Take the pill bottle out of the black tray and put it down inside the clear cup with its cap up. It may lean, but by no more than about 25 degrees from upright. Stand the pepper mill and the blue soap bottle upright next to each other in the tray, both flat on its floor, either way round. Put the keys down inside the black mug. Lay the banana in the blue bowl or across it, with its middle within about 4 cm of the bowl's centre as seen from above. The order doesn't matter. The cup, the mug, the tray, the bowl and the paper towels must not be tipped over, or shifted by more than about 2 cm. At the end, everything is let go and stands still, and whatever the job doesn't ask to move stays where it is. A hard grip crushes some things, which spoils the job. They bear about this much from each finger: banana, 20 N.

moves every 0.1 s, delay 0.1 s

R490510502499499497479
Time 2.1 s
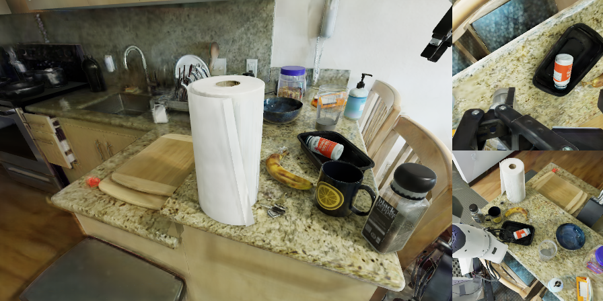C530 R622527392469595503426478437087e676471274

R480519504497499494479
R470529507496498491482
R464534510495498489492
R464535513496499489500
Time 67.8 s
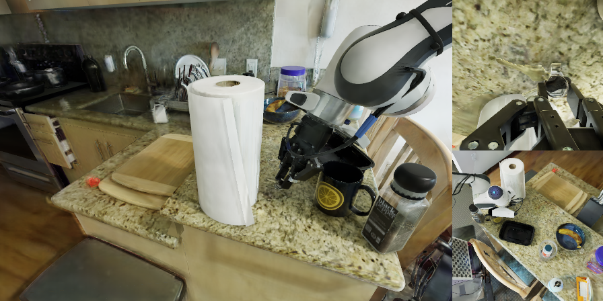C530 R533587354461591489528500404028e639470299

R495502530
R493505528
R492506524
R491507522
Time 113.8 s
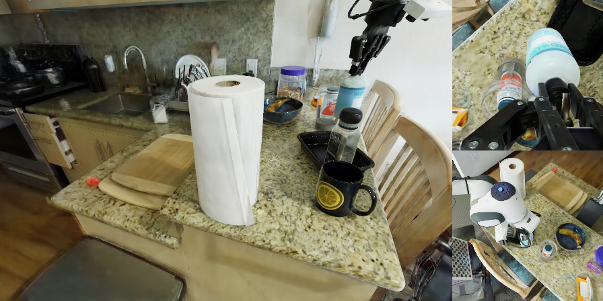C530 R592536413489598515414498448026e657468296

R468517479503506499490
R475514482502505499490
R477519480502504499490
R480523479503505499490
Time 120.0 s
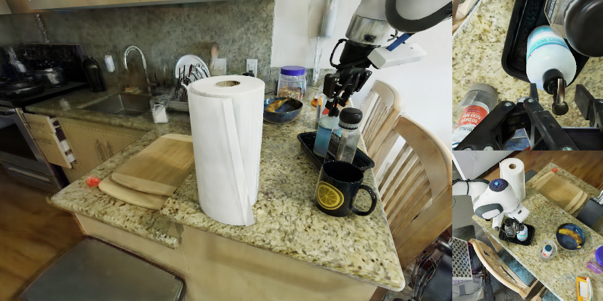C530 R577554400492598518409500459044e655467294

R498429499499500499500
R496451499494499497500
R495474500490499495500
R494492502491499496500
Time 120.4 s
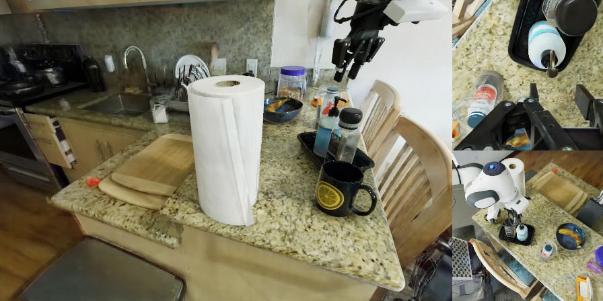C530 R578536398493599516409500459044e657467292

R492502507495500497500
R493504509498500498500
R495501508
R496498506
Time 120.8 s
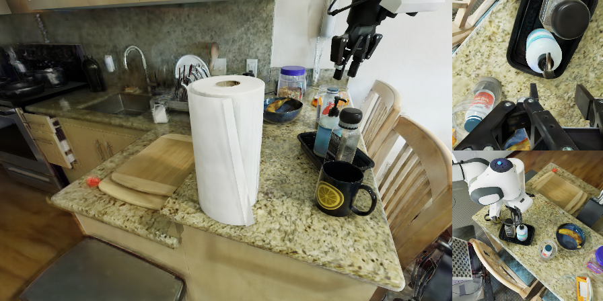C530 R577536398495599510409500458044e654468295

R497497505
R498497504
R498499503
R499500502
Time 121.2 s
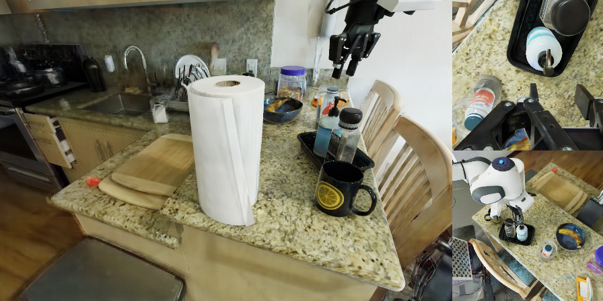C530 R577535399496599510409500458044e653468296

hold
hold
hold
hold
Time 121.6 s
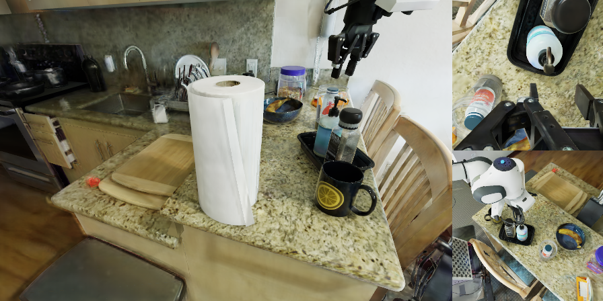C530 R577535399496599510409500458044e653468296

hold
hold
hold
hold
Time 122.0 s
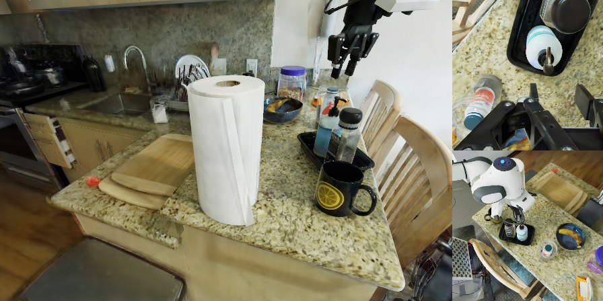C530 R576535399496599510409500458044e653468296

hold
hold
hold
hold
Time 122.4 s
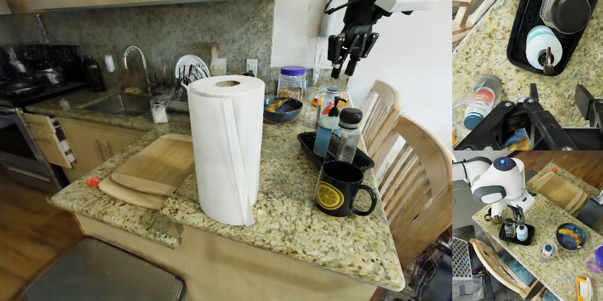C530 R576535399496599510409500458044e653468296

hold
hold
hold
hold
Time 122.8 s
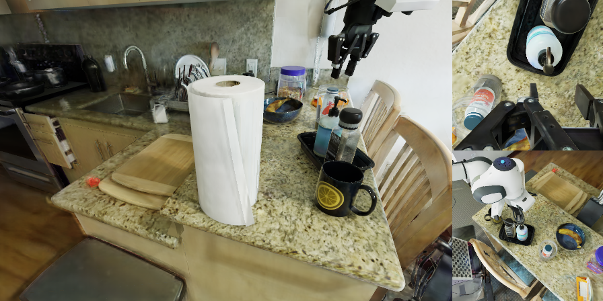C530 R576535399496599510409500458044e653468296

done
